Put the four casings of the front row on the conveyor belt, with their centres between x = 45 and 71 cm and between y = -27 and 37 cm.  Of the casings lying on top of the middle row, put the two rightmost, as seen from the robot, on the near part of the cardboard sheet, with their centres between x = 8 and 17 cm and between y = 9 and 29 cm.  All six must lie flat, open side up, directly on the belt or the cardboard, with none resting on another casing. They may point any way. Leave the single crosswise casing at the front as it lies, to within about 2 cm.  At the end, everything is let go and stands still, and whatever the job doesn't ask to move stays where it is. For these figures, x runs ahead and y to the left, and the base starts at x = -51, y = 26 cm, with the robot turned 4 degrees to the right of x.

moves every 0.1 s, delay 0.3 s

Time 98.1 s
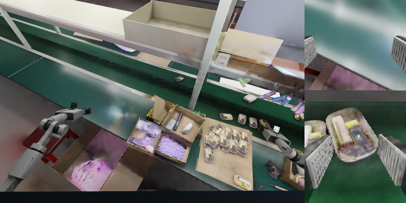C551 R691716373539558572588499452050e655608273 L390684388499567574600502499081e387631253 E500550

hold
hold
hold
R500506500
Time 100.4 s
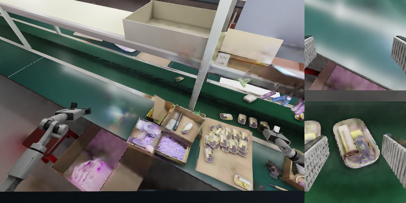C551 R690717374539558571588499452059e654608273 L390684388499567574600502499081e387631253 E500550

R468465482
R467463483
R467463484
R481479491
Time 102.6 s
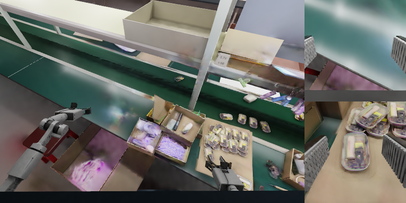C551 R583704320505559581600501493059e641619243 L390684388499567574600502499081e387631253 E500550

hold
R501503500
R501505500
R500505501
R499505501
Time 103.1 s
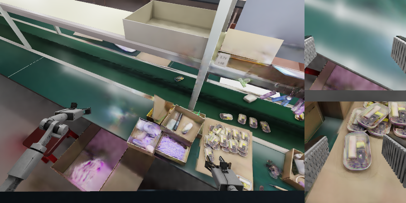C551 R583704320505558581600501493059e641620243 L390684388499567574600502499081e387631253 E500550

R499504501
R500504500
R500503500
R500503500
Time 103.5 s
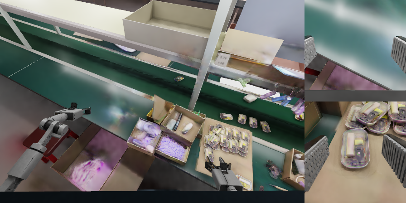C551 R583706320505558581600501493059e640620243 L390684388499567574600502499081e387631253 E500550

R500503501
R500504500
R500504500
R500504500
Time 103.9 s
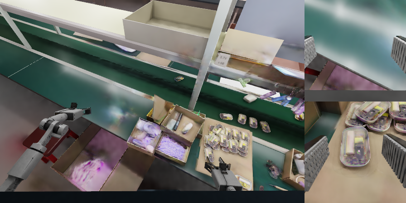C551 R583708320505558581600501493059e640620243 L390684388499567574600502499081e387631253 E500550

R500504500
R500504500
R499502501
hold
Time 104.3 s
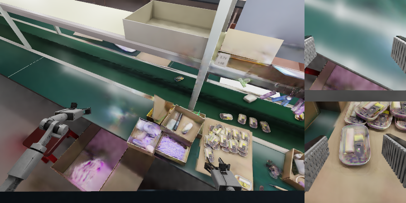C551 R583710320505558581600501493059e639621244 L390684388499567574600502499081e387631253 E500550

hold
hold
hold
R500506499500501499500
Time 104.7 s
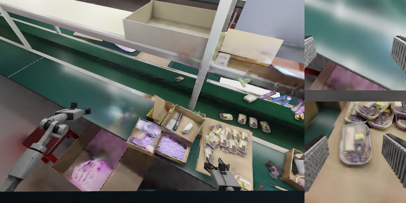C551 R583710320505558581600501493059e637621244 L390684388499567574600502499081e387631253 E500550

R500512498500502499500
R499514499500503500500
R499513499
R499512500
R500513501
R500512501
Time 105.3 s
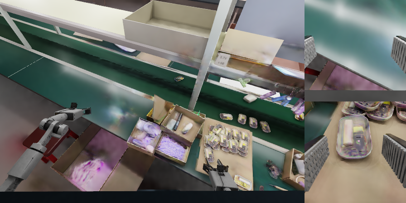C551 R583715319508558581599500490059e634623243 L390684388499567574600502499081e387631253 E500550

R500507506
R500504512
R501501514
R502500514
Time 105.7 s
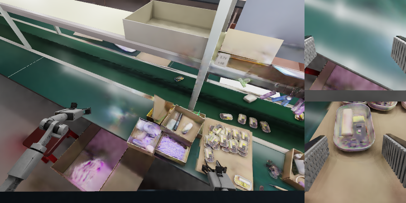C551 R583720320508558581599500490059e631624245 L390684388499567574600502499081e387631253 E500550

R502500514
R501499508500501500478
R500499502500501500478
R499500500500500500483
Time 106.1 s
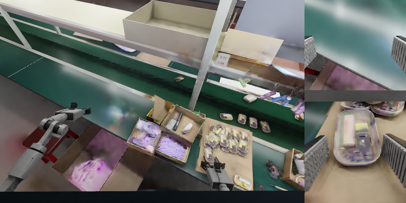C551 R583721325508558581599500490059e630625247 L390684388499567574600502499081e387631253 E500550

R500500500500500500489
R500500500500500500489
R500500500500500500489
R500493500
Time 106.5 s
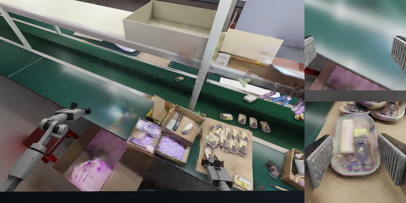C551 R583720327509558581599500489049e631625248 L390684388499567574600502499081e387631253 E500550

R500487500
R502480501
R506475502
R519468506
R530464510
R536462512
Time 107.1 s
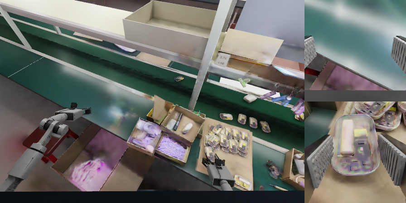C551 R584714328508558581599500489049e635623248 L390684388499567574600502499081e387631253 E500550

R535462512
R535462511
R534462511
R520478507
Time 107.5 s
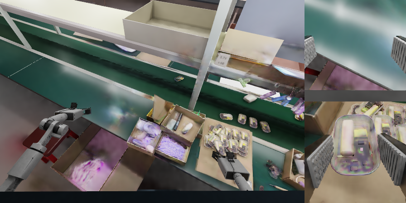C551 R597697332509558581599500489049e651613250 L390684388499567574600502499081e387631253 E500550

R506494503
R500500500
hold
hold
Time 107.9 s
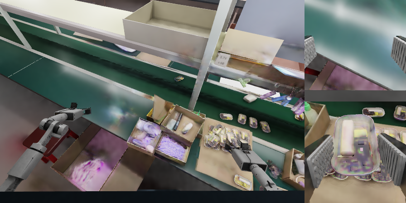C551 R606687336509557581599500488049e661605252 L390684388499567574600502499081e387631253 E500550

R502502502e501499501
R508507509501500499490e500500503
R517513518501501498490e499501506
R527518527502503497490e497503508
R536522534503504497490e496504511
R547524539502505497490e495504513
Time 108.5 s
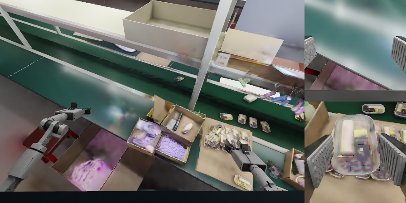C551 R608690337510558581599499489049e661605253 L390684388499567574600502499081e387631253 E500550

R558524543502507496490e495504514
R569523544502509497490e493505516
R577521541501511498490e493504517
R584518536500513498490e493504518
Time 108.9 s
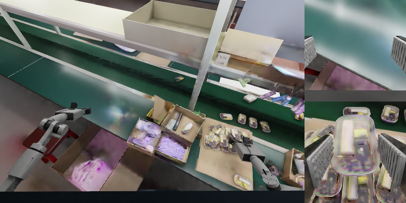C551 R625700352517555582598495482049e659607258 L390684388499567574600502499081e387631253 E500550

R588514530500515499490e492504518
R589510522500516500490e493503518
R585507513500517502490e493502517
R579505504500517503490e494501516
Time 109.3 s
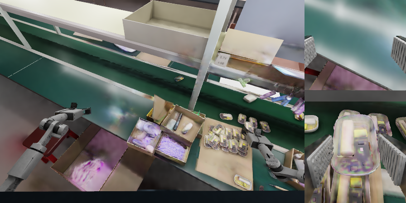C551 R658709369532554578594493466049e656608265 L390684388499567574600502499081e387631253 E500550

R570504497500516503490e494501514
R560503493500514503490e495501512
R547502491500512504490e496500510
R533501491500509503490e498499507
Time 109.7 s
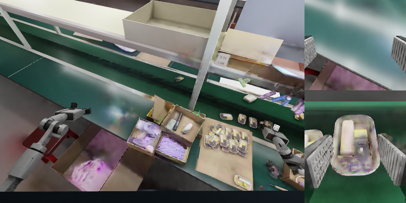C551 R693713373549556567583496444049e653610271 L390684388499567574600502499081e387631253 E500550

R519500494501505502490e499500504
R507499498e499500502
hold
hold
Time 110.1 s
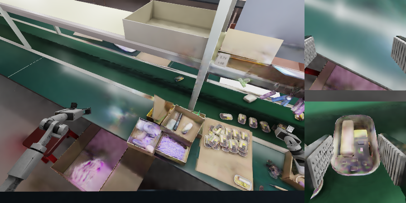C551 R712714369556558559573499432049e652610275 L390684388499567574600502499081e387631253 E500550

hold
hold
R500506500
R500512500
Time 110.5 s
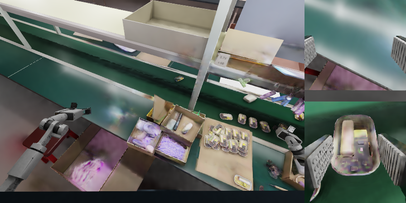C551 R712714369556558559572500431049e651610276 L390684388499567574600502499081e387631253 E500550

R500514501
R499514502
R499511502
R499508502
R499507502
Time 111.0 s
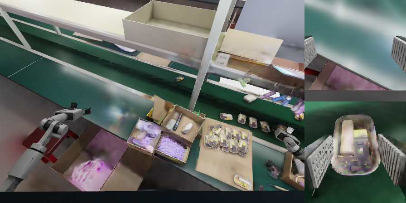C551 R713718369556558559572501430049e647611281 L390684388499567574600502499081e387631253 E500550

R499505500500500500514
R500502500500500499513
R500501500500500500511
R500501500500500500505
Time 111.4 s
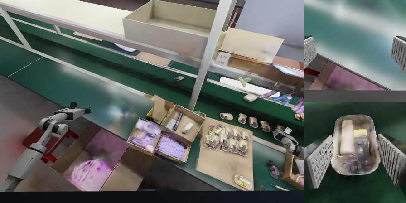C551 R712721370556558559572501430049e642611288 L390683388499567574600501500081e387631253 E500550

hold
hold
hold
R500494500
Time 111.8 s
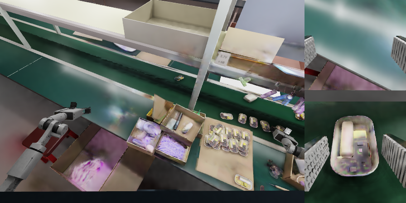C551 R712721370556558559572500431058e642611288 L390682388499567574600501500081e387631253 E500550

R500487500
R498485496
R496483496
R483475492
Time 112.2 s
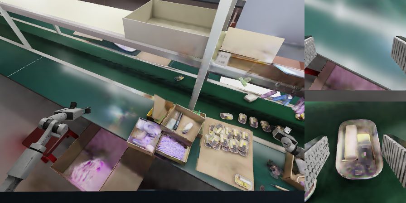C551 R711718371556558559573499431058e646611283 L390682388499567574600501500081e387631253 E500550

R472466488
R466465486
R467463487
R467462489
